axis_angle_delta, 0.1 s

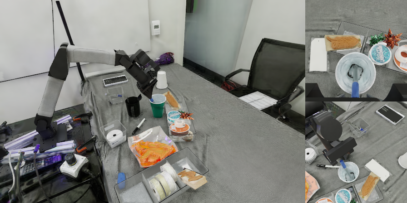R 523 -62 156, 58 -8 -81, -13 -99 0, 42. Camera 250 -732 617, 33 75 -57, 90 -44 -5

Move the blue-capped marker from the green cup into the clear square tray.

position: 0.6 0.0 -1.3; rotation: 0.79 0.48 0.38 0.3; gripper: 4.3
